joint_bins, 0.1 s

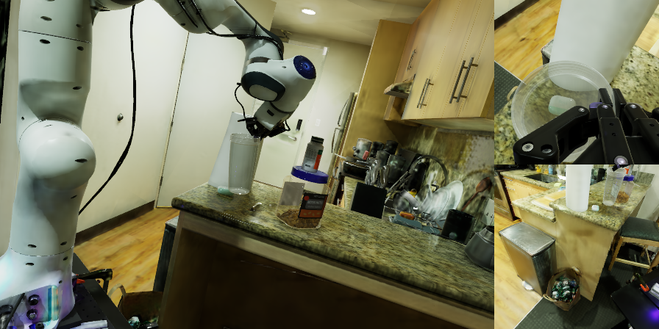R joints -7 -5 0 -120 57 124 75, 614 66 227, 40 64 -65, 89 -45 10, 8. Camera -200 -668 344, 72 67 -19, 69 -69 22

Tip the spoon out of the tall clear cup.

128 129 128 127 129 128 129 0
